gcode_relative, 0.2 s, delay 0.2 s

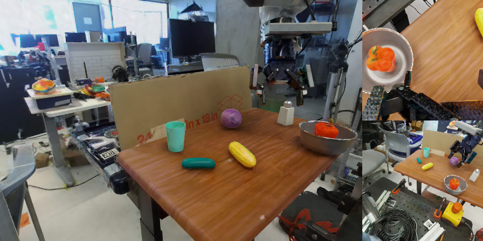R 539 -73 100, -37 31 -87, 63 78 1, 88. Camera 275 431 253, 76 -55 -35, -59 -81 -1

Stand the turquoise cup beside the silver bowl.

G91 G1 X13.3 Y23.2 Z-1.3 A-1.9 B-2.9 C2.9 S88.2
